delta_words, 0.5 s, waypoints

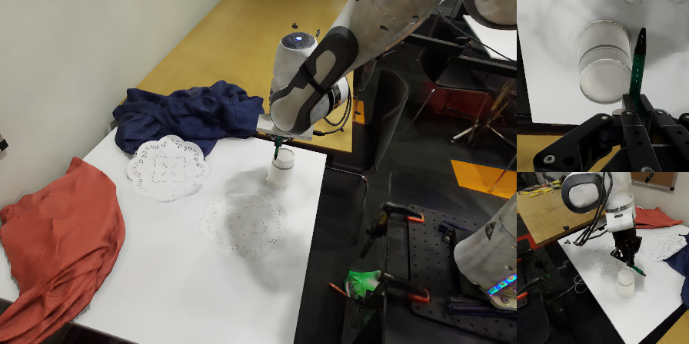R 110 592 764, 2 97 25, -99 -2 16, 10. Camera 747, 6 68 73, 100 -9 0

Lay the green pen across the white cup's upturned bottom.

R right 24 down 19 near 1 cw 1 tipright 1 close 10
